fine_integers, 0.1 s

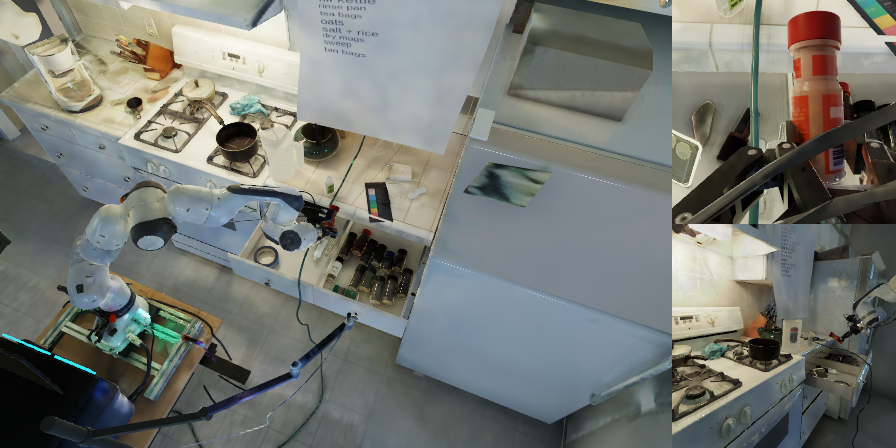R 555 -576 262, 71 -5 -70, -2 -100 6, 36. Camera -294 -975 1638, 52 22 -82, 39 -92 0
55534,-57570,26238,28442,91,11858,3620

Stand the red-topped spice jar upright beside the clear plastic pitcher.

56701,-53807,27512,27534,-104,13707,0
